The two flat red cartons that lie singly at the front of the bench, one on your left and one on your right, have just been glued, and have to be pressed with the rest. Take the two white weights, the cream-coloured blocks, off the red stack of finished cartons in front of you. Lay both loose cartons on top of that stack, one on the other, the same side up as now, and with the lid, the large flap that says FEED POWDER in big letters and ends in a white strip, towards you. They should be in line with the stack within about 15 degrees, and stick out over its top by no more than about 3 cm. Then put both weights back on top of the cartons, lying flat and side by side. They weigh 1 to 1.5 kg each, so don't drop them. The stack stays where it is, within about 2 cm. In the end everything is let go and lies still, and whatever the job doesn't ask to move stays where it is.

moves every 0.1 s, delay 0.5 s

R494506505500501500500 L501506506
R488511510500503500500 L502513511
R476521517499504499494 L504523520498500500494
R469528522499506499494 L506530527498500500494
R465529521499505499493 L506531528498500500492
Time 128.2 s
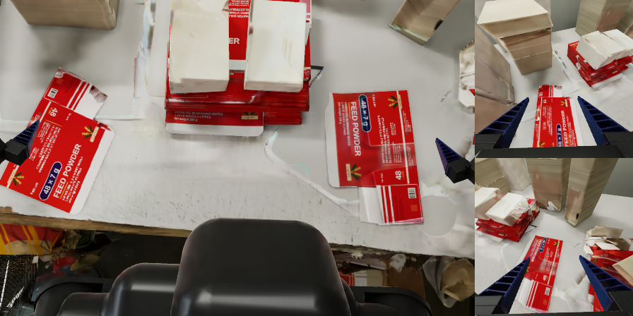C580 R599692294473560575595503532104e608659179 L391688303532555577592501461103e373656186

R467527519499504500500 L505530525498500500495
R468525520500504500494 L505528524498500501493
R469525520500504499495 L505529524
R467525521499504499493 L505530525498500500494
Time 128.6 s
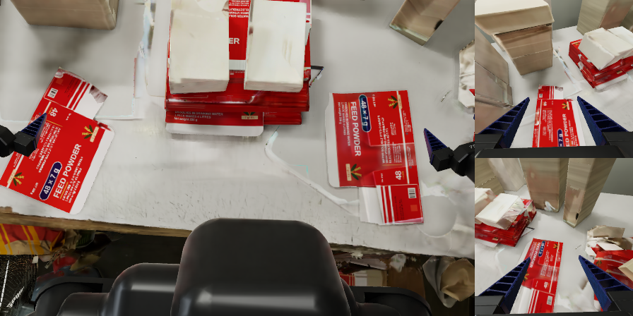C580 R596696299477560577596502527102e609657181 L392693308532556577592501461101e372655190

R467526522499505499500 L504530526
R467526522499505499494 L504529527497500501494
R467527522498505500500 L504530526496500501495
R473528524492504500495 L505530527493500503495
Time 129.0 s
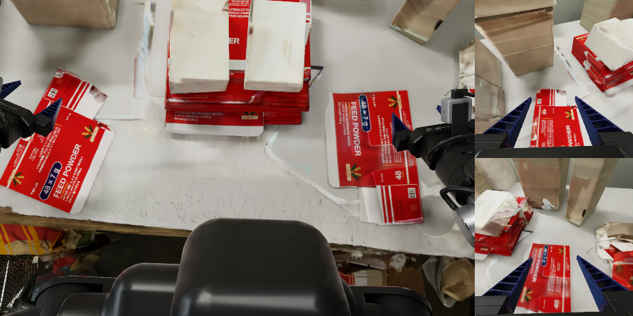C580 R583709309486561578599501516093e613656194 L395706320531558575592501461091e368652204

R477530525487504499500 L507533527490499504500
R487527525480502497500 L508527526486500506500
R492527521474500498500 L508526521481500507500
R500516518480501498500 L505515518486500505500
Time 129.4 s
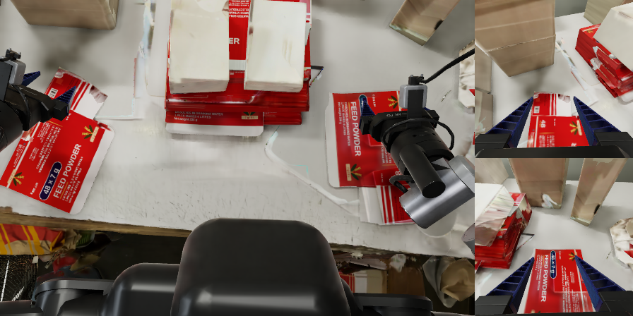C580 R573718317493562578600500509086e613667209 L397717329531560573592500461085e367650217

R501511512486501499500 L504509512491500503500
R501506505493501499500 L499505505495500502500
R501502502 L501501503
hold
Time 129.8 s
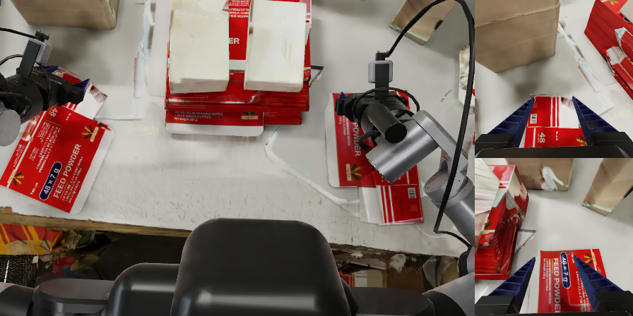C580 R564732327497579561600500504081e604678233 L400732339525576560592500461081e372661234

hold
hold
hold
hold
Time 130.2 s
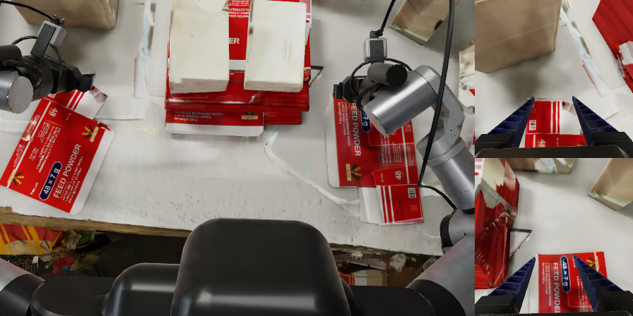C580 R564736331498588547600500503081e598677246 L402736343522583551592500461081e377665245

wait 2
R500508505499500500500 L502508504
R500516510497500500500 L504515508498500501500
R500521513496500500500 L506521510497501502500
R500523514497500500500 L505521512497501502500
R500519507 L502518505
R501514500 L499513500
R501511496 L497510497
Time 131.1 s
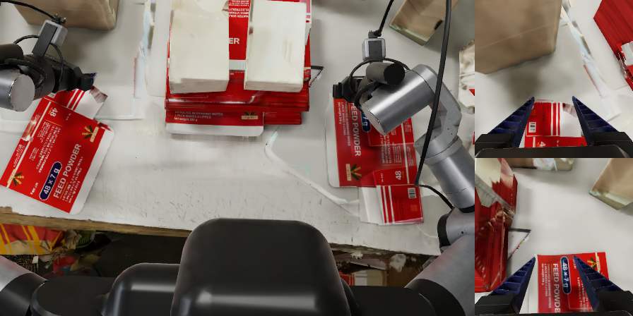C580 R564738332499589546600500503081e596678247 L402738344522584550592500461081e379666247

R501511494 L497511494
R500506496 L497507496
R500506496 L498505496
R501506496 L498505496
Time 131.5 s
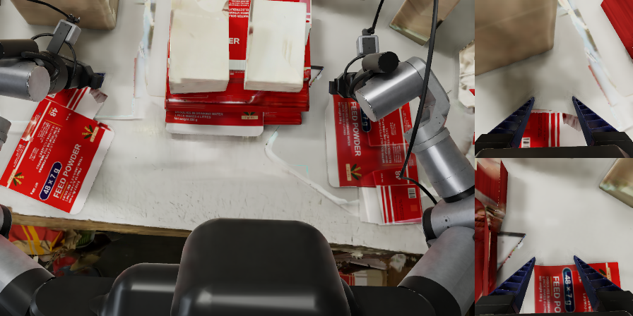C580 R564746336499590543600500503081e592680251 L404745347521586547592500460081e384671252

R501506495 L498505496
R501506495 L498505496
R501506495 L498505496
R501506496 L498505496
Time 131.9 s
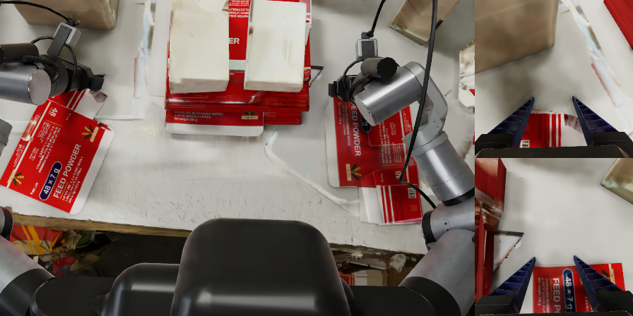C580 R564748336499590544600500503081e592682249 L404747347521585548592500460081e384672251

R501506496 L498505496
R501504491 L497504492
R501502487 L495502488
R499501481498498500500 L495501484
R496500477498496500500 L496501484
R490500472499492500500 L498501485499502500500
R485500468499489500500 L498501485
R484501466500488500500 L498501485
R485501466500488500500 L499501485500502500500
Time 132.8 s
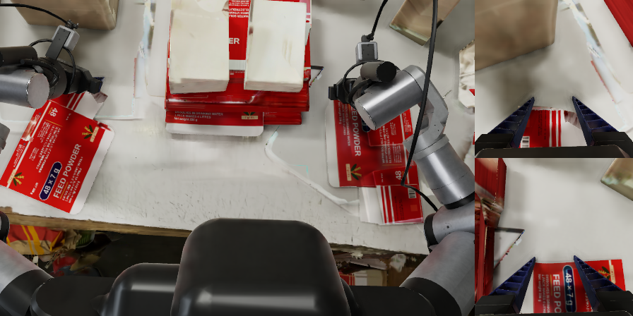C580 R564748333499590543600500504081e593682248 L403747345520585548592500460081e382671250

R487501465500488500500 L499501485
R488501464499488501500 L499501485499502500500
R490501463499487501500 L499501485
R492501463500488500500 L499500485500502500500
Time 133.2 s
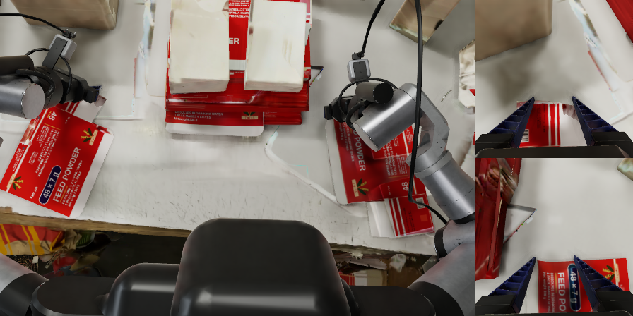C580 R560748324495591542599500513081e597682243 L402747340521586547591500459081e379670246

R493501462500488500500 L498500485
R494501462499487500500 L499501485500502500500
R497501462499488500500 L499501485
R498501462499488500500 L499500485500502500500
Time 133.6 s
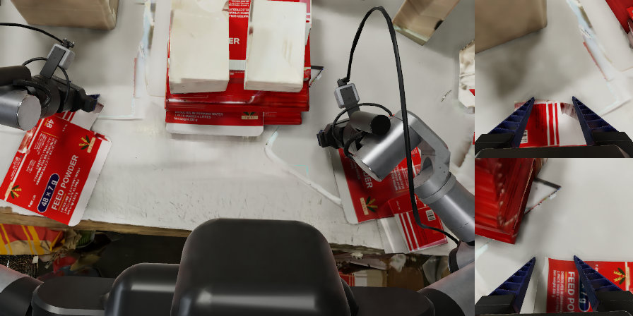C580 R554748308487591540595500532081e603681233 L401747334522586546590500457081e376668241

R499501463499488500500 L498500485
R500501464499489500500 L498501486499502500500
R501501473499493500500 L499501490
R501501481499495500500 L499500493
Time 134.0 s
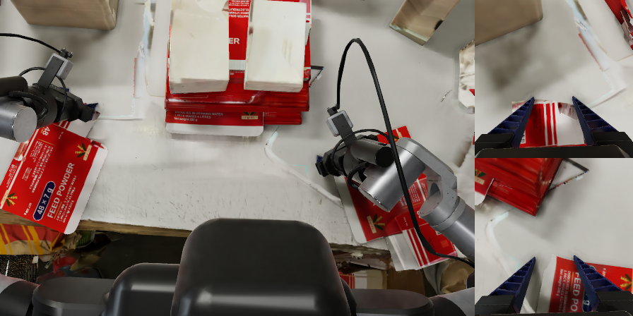C580 R550748294480590538588499548081e608677224 L400747329523586546589500455081e374666237

R501501490 L500500496
R501501495 L500500498
R500501498
R500501498
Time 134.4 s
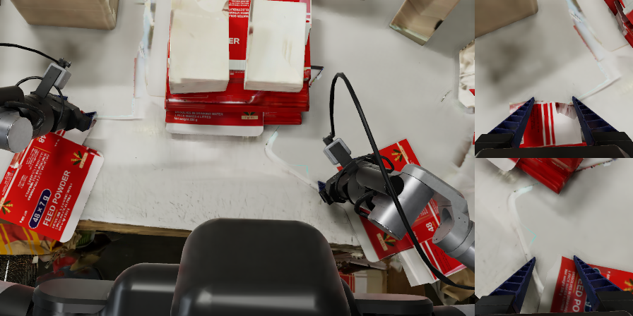C580 R550748281474590534579499561081e612671216 L400747324524586545588500453081e372664233

R500501498
R500501498
R500501498
R500501498
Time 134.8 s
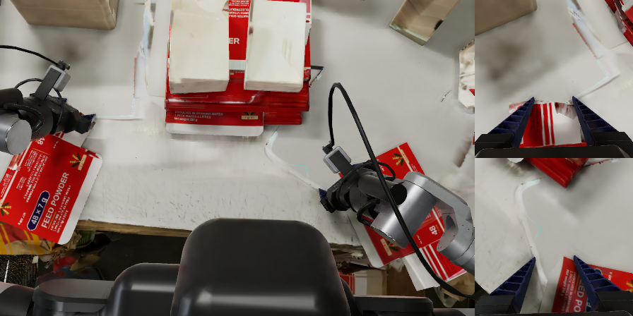C580 R550748278473591533577500564080e613668214 L399747323524586545588500453081e371662232

R500492498 L500491499
R500483498 L500482499
R494464506500501504500 L514464505500501497500
R488451512499502507500 L528453509499501493500
R483444520499503510494 L541443516499502490493
R481443522498503511494 L547443516498502489493
R482443524497503512492 L550442517498502488492
R481443524498503512495 L550443516498502488495
R480443526498504512494 L549443517498501488494
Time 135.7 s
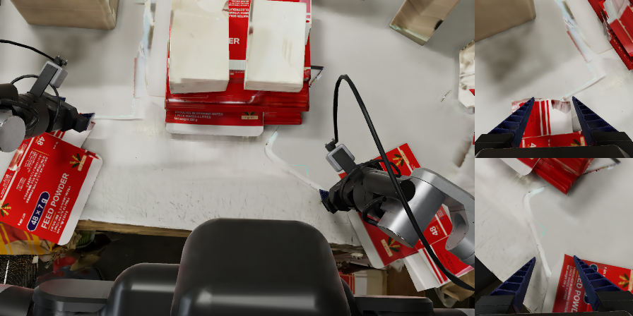C580 R548738278470590531578505562080e614663215 L403738322527586543588495453081e371659233

R476444526497504513500 L550443517497501487500
R466451535497504513495 L547451516497501487495
R457458541497504513500 L544458515498501488500
R450472546497503511500 L534474511498501490500
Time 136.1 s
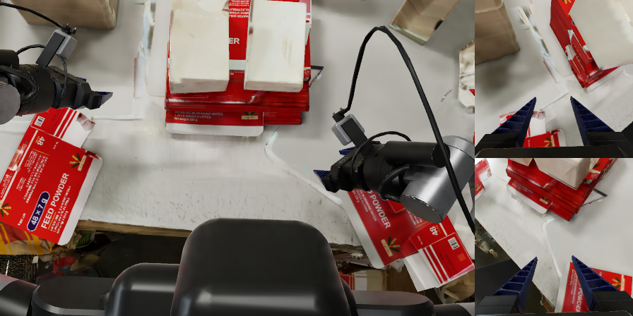C580 R540716285456586528578521558072e614657222 L422716326542583537585479452072e373656240

R447485548497503509500 L526484509498501491500
R445493549497502508500 L520494506497500492500
R445494549497502508500 L519495506497500492500
R449495547497502508500 L517496506498500492500
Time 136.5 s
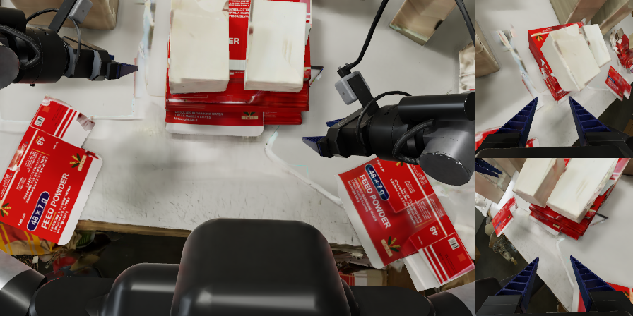C580 R529696297443578527576538552066e609657236 L442696331556576532579461453066e380657252

R452495545498502507500 L516495506498501493500
R467497533499502505500 L512496505499501495500
R478497521499501503500 L508497504500500497500
R491499511 L504499502
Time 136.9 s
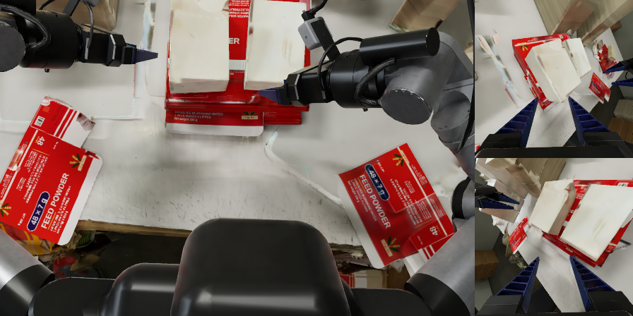C580 R507690317434570527572550548065e594662258 L452690333566570529573450454065e385659258

R497498504 L502499501
hold
hold
hold
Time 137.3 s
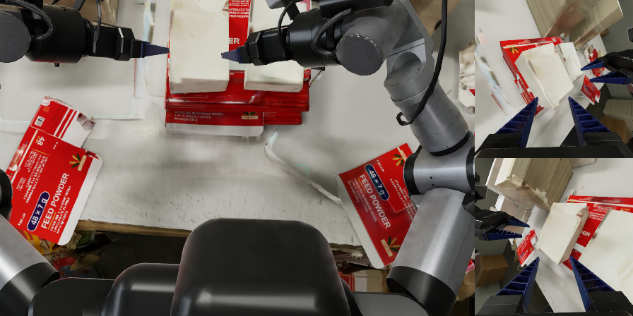C580 R491689333429565526569557545065e578664269 L458689335571565526568443455065e388661261

R497505506 L503504506
R495512511 L505509511
R491522514 L507518515
R490527516 L508523517
R492529509 L507527510
R495528503 L504526504
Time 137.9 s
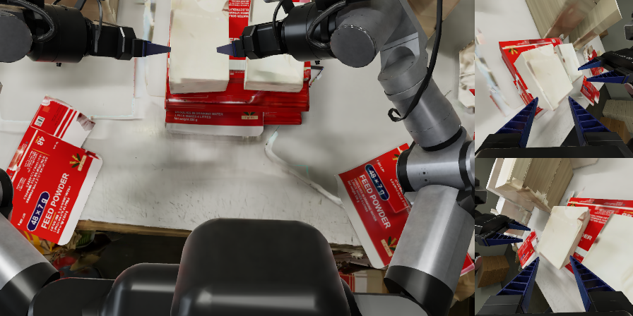C580 R490689335428565526568558545065e575664271 L459689335572564526568442455065e388662261

R495519500 L504519501
R493509499 L507510500
R493501500 L506501501
R494499500 L506499500
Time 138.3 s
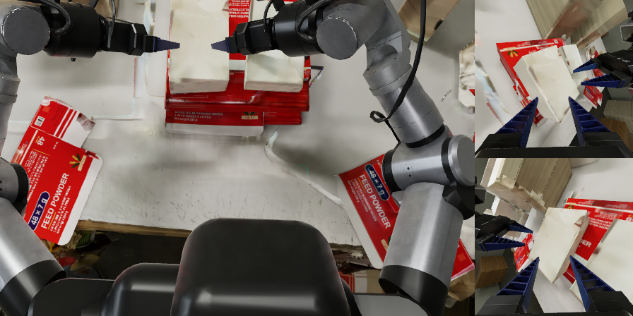C580 R487697340428565526568557545065e570666272 L462696340572564526568442455065e392665264

R494495500500500501500 L506496501
R492493499 L507494500501501499500
R490490498501499503500 L508492500
R487487497502498504500 L511489499501502497500
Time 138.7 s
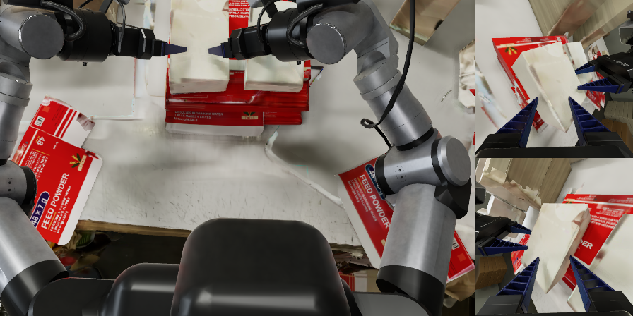C580 R484703341428565526568558545065e569669272 L464702341572564526568442455065e394668264

R486484497502498504500 L512487499501502497500
R485481497501498505500 L513484499502502496500
R485475497501498505500 L513479500502502496500
R485471496502498504500 L512475500502502497500
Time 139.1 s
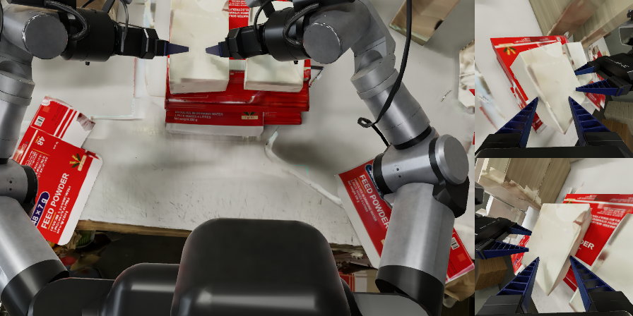C580 R484703341429565526569557544065e568669272 L465702341572565526569442456065e394668265

R485474496502498504500 L512478499502502497500
R486479496502498505500 L512483500502502497506
R486484496501498505500 L513488499502503497500
R486484496501498505500 L512488499502503497500
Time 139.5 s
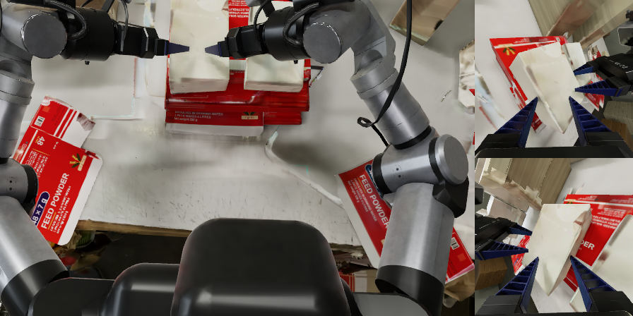C580 R483703341429565526569558544067e568669272 L465701341572564526568442456067e394668265

R486485496501498504500 L512489498501502496500
R486485496501498504500 L513489498501502496500
R486485496501498504500 L513489499501502496500
R486486496502498504500 L512489499501502497500
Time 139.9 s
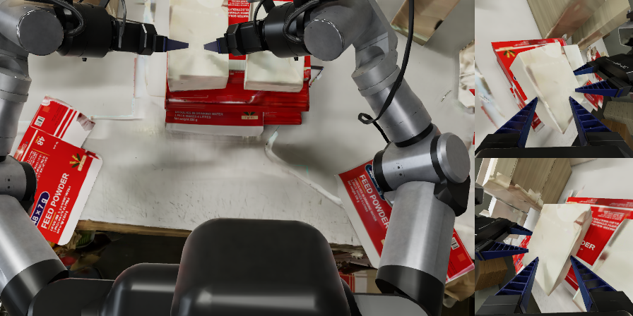C580 R483699341429565527569557544068e567667273 L465697341572564526568442456067e394666266

R486486496502498504500 L512489499501502497500
R486486496502498504500 L513489499502502497500
R487483492501498505500 L513486495502502497500
R487480489501497505500 L512483491502502497500
R489479476501497505500 L513482479502503496500
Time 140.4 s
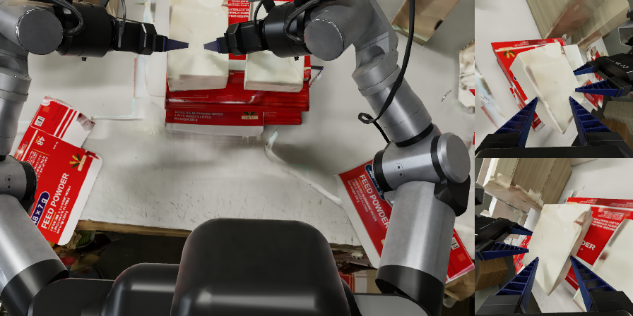C580 R483699341429565527569558544068e567667273 L465697341572564526568442456067e395666266

R491479465501497506500 L514483468501503495500
R494483454502496506500 L516486457501504494500
R496485449502497507500 L517488452502505494500
R497486447501497507500 L517489449502505494500
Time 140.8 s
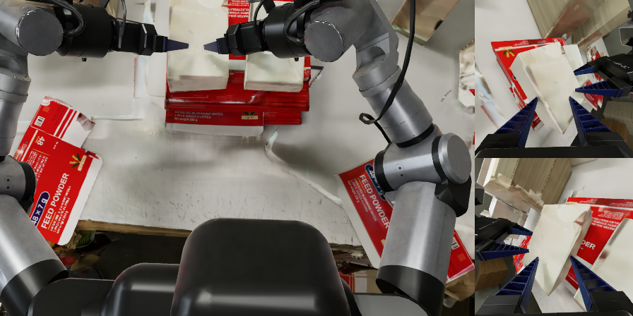C580 R483698340429565527569557544068e569668272 L465697340572565526569442456067e393666265

R497486448501496507500 L516489449501504494500
R498486449502496507500 L515490450501504494500
R498486448502497508500 L514491450501504494500
R498486448501497508500 L514491449501503494500
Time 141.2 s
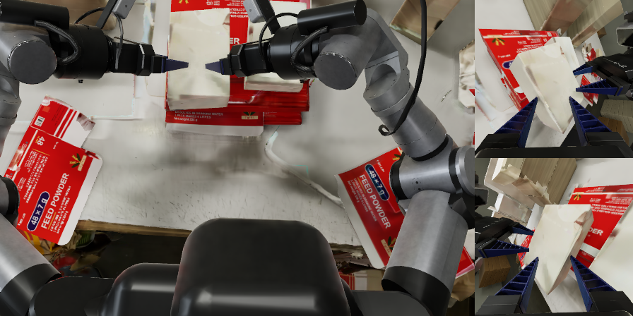C580 R484696329427564526568559544068e575670269 L466694330573563525567440456067e387667259

R499487448501497507500 L514492449501503495500
R501494450501497507500 L515498451501503495500
R502500451502497507500 L515505452500503495500
R502512459501498506500 L517517459500503495500
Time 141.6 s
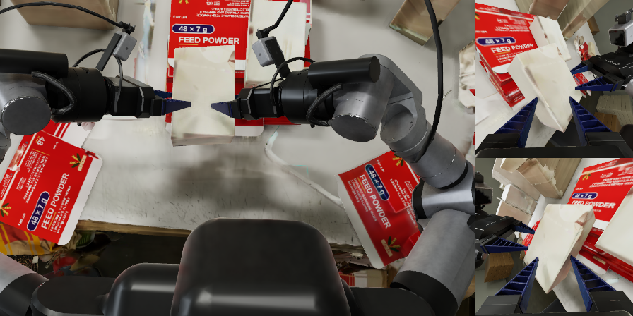C580 R487696307424561524564562545068e587676258 L468694308577560522562437453067e378668244

R503520465501499506500 L518525466501502496500
R504525472501499506500 L519530471500501496500
R504527474500499505500 L519531474500502496500
R502525479500500504500 L519528478500502496500
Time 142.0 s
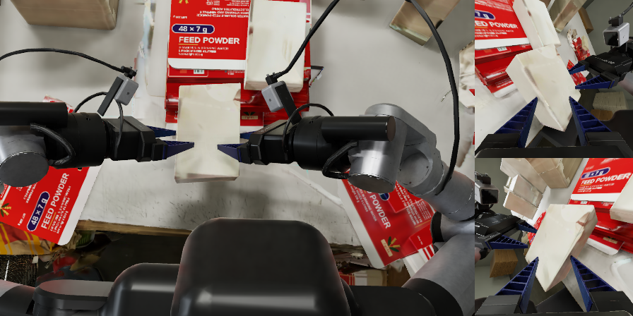C580 R490697288421558522561565546068e596680245 L470695289580557520558435452067e373669230

R501522480500500504500 L518524480500501497500
R499514485500499504500 L516516484500500497500
R497508489500499504500 L514510488500501496500
R496503496500500504500 L511504494501501496500
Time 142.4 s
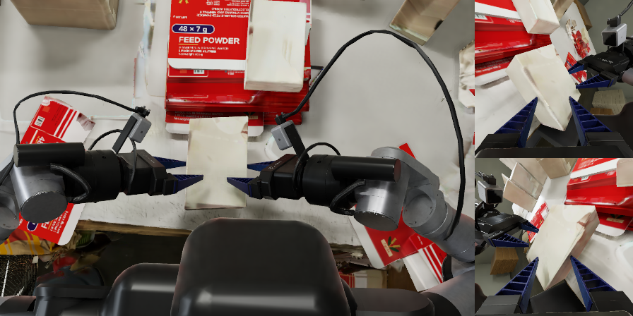C580 R494709275420556522559566547068e601686228 L474708276581556519557434451067e373675219

R494501498500500504500 L507502497500500497500
R496499499500500503500 L503500499
R499500499500500502500 L500501501500500499500
R502501500500500500500 L498503501500500500500
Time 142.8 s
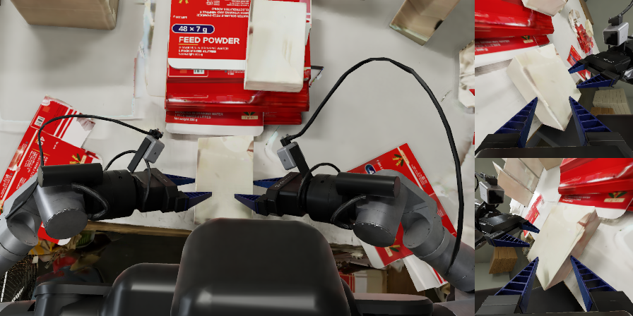C580 R497720269420556521559566547068e603688216 L477719271581556518557434452067e375680213

R504503500 L495506501500500502500
R503503500 L496505501500500501514
R502502501 L497503500
L499502500500500500495
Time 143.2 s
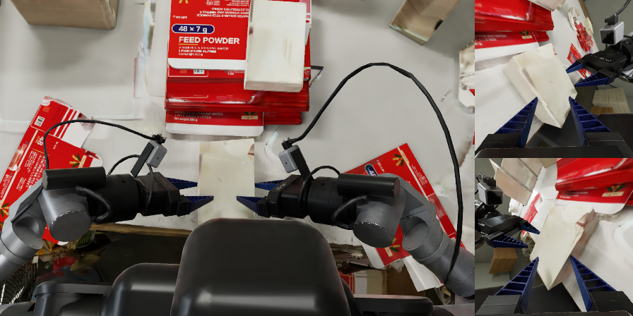C580 R498724269420556521558566547067e603688213 L478723269582555518556433451066e376681211

L499501501500499501487
L499501501500499501491
hold
hold
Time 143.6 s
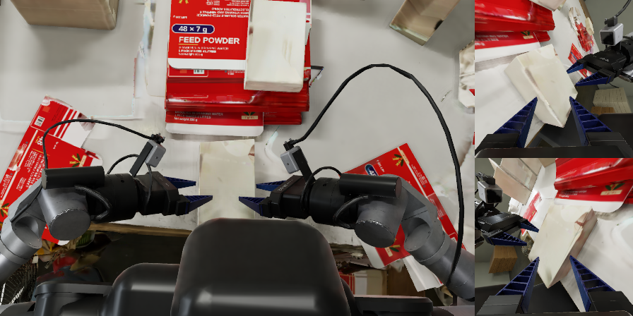C580 R499725268420556521558566547065e603687212 L477724269581555518556433451072e376681211

hold
hold
R504495501 L496496501
R508491502 L492491501
